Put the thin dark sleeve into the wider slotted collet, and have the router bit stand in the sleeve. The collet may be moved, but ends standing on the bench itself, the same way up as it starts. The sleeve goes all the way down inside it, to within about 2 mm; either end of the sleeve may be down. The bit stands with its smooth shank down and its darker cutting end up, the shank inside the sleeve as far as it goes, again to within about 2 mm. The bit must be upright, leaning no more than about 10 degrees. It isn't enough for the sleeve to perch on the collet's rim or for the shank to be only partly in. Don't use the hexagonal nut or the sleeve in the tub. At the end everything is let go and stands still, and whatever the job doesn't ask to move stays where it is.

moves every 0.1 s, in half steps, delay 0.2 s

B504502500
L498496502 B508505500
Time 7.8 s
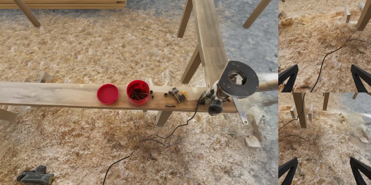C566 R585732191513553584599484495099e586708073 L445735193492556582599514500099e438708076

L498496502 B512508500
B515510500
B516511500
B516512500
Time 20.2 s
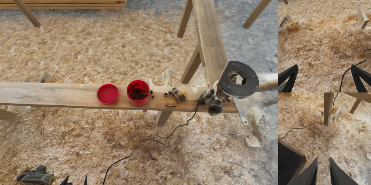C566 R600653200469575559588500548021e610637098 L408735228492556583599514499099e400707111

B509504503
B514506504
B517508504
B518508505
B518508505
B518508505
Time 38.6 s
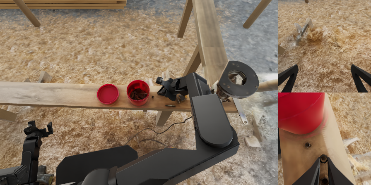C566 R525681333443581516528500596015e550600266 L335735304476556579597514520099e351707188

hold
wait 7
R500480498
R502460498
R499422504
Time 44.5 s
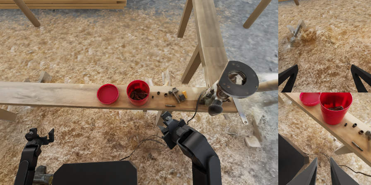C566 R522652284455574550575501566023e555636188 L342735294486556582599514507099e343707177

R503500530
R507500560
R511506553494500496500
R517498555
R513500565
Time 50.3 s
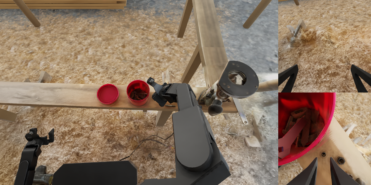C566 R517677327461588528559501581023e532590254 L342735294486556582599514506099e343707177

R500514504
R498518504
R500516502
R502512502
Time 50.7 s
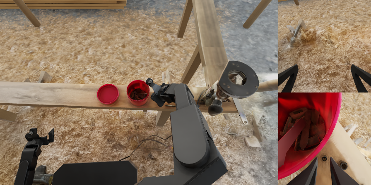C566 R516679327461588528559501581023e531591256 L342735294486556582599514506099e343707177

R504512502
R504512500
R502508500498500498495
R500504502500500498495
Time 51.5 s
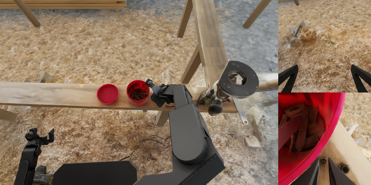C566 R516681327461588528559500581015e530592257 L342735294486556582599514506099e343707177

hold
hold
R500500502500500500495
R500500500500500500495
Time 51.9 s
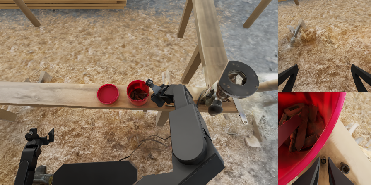C566 R516682327462588528559500581015e530593257 L342735294486556582599514506099e343707177

R498500500500500500494
R498500500500500500495
R498500500500500500495
R498500500500500500495
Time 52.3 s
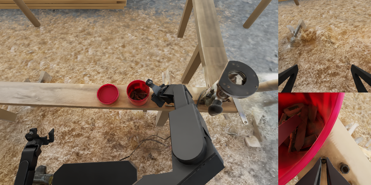C566 R516682328462588528559500581008e530593257 L342735294486556582599514506099e343707177

R498500498500500500495
R498500498500500500505
hold
hold
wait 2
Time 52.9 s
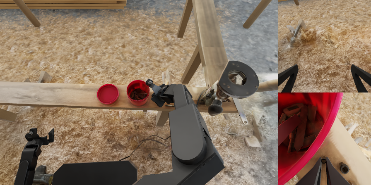C566 R516682328462588528559500580008e530592257 L342735294486556582599514506099e343707177

R500478498500504500500
R502458498500510500500
R512444503502524502500
R534442504502538500500
R544466494500538500500
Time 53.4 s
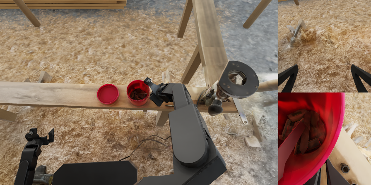C566 R515675329464588531566500575008e532590254 L342735294486556582599514507099e343707177

R538486494500532502500
R528498493498524502500
R524502499498520500500
R522500505500520500500
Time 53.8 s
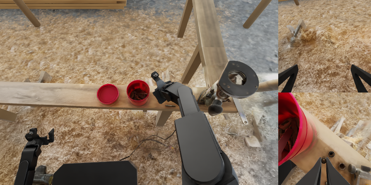C566 R522671329473588538581500558008e535586248 L342735294486556582599514507099e343707177

R520502505500518500500
R514506501500510502500
R510512498
R512516499
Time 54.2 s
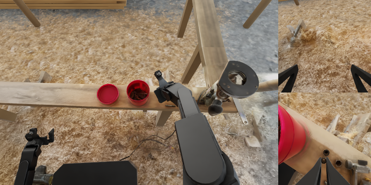C566 R524671331477588541587500549008e535586248 L342735294486556582599514507099e343707177

R512514499
R512518497
R512514497
R512510497
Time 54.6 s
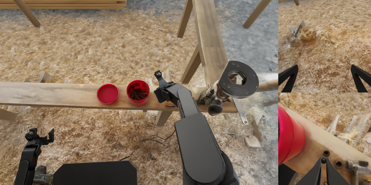C566 R524672331476588541587500549008e535587248 L342735294486556582599514507099e343707177

R512508499
R512508499
R512508499
R512508499
R512506499
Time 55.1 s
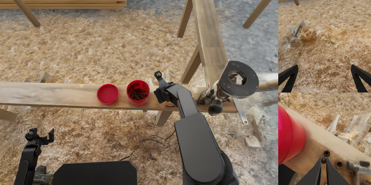C566 R524673331476588541587501549008e535587248 L342735294486556582599514507099e343707177

R510504498
R508504498
R504504498
R504502498
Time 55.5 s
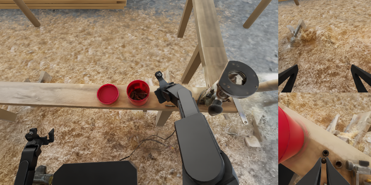C566 R525673331477588541587500549008e535587248 L342735294486556582599514507099e343707177

hold
hold
hold
hold
hold
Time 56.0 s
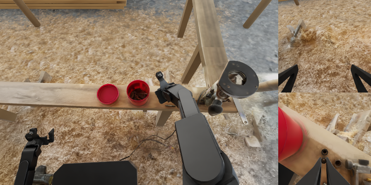C566 R525674330477588541587500548008e535588248 L342735294486556582599514507099e343707177

R498500504
R496500510
R495502514
R493502516
R489500516
R485498513
R487496511
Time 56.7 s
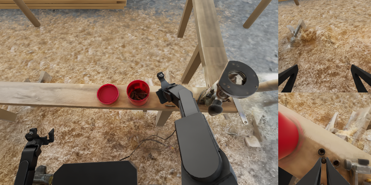C566 R527676331478589541588501547008e535589250 L342735294486556582599514507099e343707177

R488496509
R487492511
R487490511
R487490511
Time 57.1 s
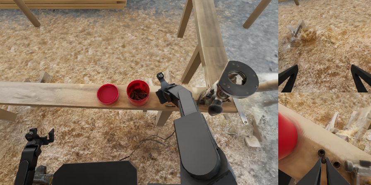C566 R527677331478589540588501547009e534589250 L342735294486556582599514507099e343707177

R485490511
R488492507
R494496504
hold
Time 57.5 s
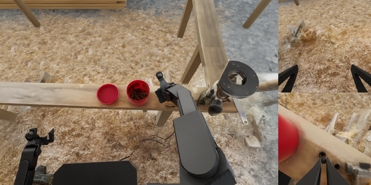C566 R525676332477588541588500548009e534589251 L342735294486556582599514507099e343707177

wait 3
R496502500
R494502502
R492504500
R494506500
R496506498
R496508498
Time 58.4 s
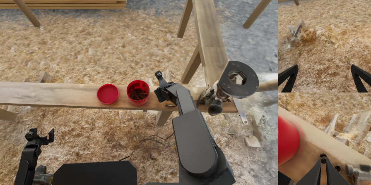C566 R525676333477588541588500548009e534589251 L342735294486556582599514507099e343707177

R496504498
R496502498
hold
hold
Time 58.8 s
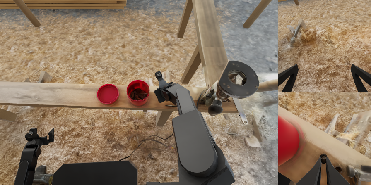C566 R525677333477588541588501548009e533589252 L342735294486556582599514507099e343707177

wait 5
R502496500
R502490502
R502484502
R504480502
R504486504
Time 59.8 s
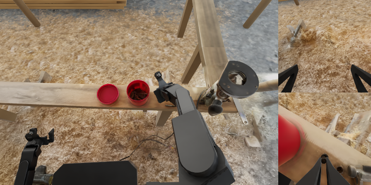C566 R524677332477588541588501548009e533589252 L342735294486556582599514507099e343707177

R506492506
R506498504
R506500504
R506498506
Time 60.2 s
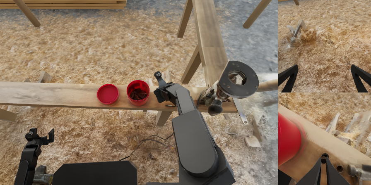C566 R524676332477589540587501549009e533589251 L342735294486556582599514507099e343707177

R506500504
R508500504
R508502502
R508502504
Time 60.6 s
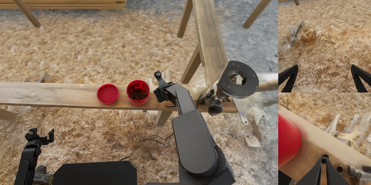C566 R524676333476588541587501549009e533589251 L342735294486556582599514507099e343707177

R508502502
R508500502
R508500502
R506500502
R504502502
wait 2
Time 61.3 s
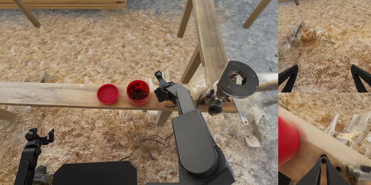C566 R524676333477588541588501548009e533589251 L342735294486556582599514507099e343707177

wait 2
R500500498
hold
R500502496
R500504496
R498504496
R498506496
R500506494
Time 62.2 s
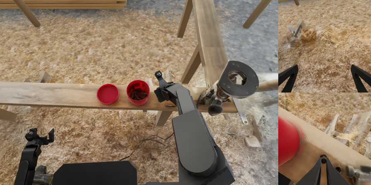C566 R524676333477588541588501548009e533589252 L342735294486556582599514507099e343707177

R500504494
R500504496
R500504496
R500504496
R500502496
R498502496
R498502498
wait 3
R500496500
R500492498
R500486500
R500480502
R502488504
R502492504
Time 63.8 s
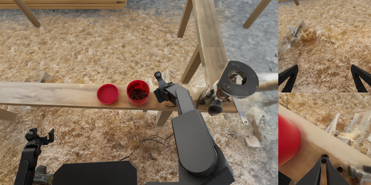C566 R524677332477589540588501548009e533589252 L342735294486556582599514507099e343707177

R502494504
R502496504
R502496504
R502494504
R504494504
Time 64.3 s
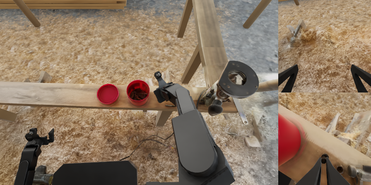C566 R524677332477589540588501548009e533589252 L342735294486556582599514507099e343707177

R502494504
R504494504
R504496504
R502496502
R502496502
hold
R502496502
hold
R502494500
R502490500
R502488500
R502482502
R504486504
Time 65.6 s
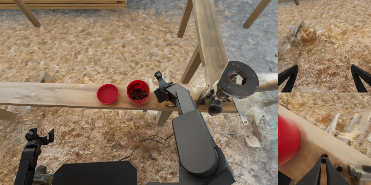C566 R524677332477589540588501548009e534589251 L342735294486556582599514507099e343707177

R504494506
R504500504
R502504502
R502504502
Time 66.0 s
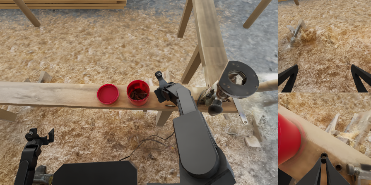C566 R525676332477589540588501548009e534589251 L342735294486556582599514507099e343707177

R502504500
R502504500
R502506500
R502506500
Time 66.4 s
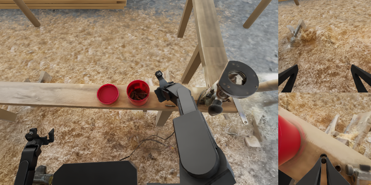C566 R525675333476588541588501548009e534589251 L342735294486556582599514507099e343707177

R502506500
R502506500
hold
hold
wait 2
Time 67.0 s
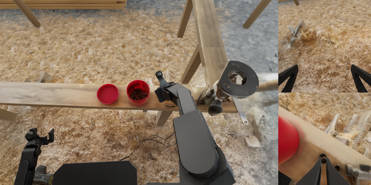C566 R525676333477588541588501548009e534589251 L342735294486556582599514507099e343707177

R496500500
R494500500
R494502498
R492504498
R492504498
R492506496
R492504496
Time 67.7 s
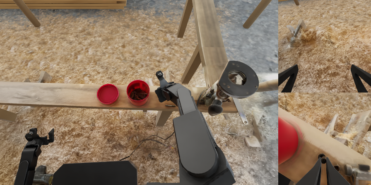C566 R526676333477588542588500547009e534589251 L342735294486556582599514507099e343707177

R492504496
R492502496
R492502496
R492502498
R494502498
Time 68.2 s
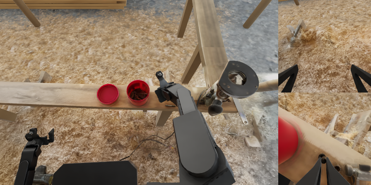C566 R525677333477588541588501548009e534589251 L342735294486556582599514507099e343707177

hold
hold
hold
hold
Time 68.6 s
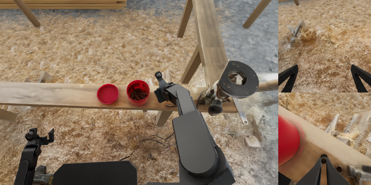C566 R524677332477588541588501548009e534589251 L342735294486556582599514507099e343707177

R500494500
R500490500
R500484502
R500478504
R502484506
R502488508
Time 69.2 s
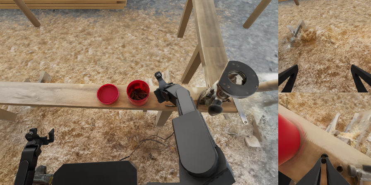C566 R524677332477589540588501548009e534589251 L342735294486556582599514507099e343707177

R502492508
R502496506
R504496506
R504496506
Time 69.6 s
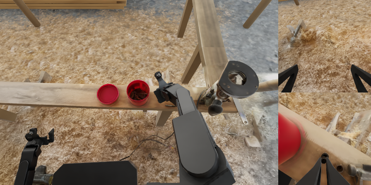C566 R524677332477589540587501548009e534589251 L342735294486556582599514507099e343707177

R504496506
R506496504
R506496504
R506496504
R506496504
R504498502
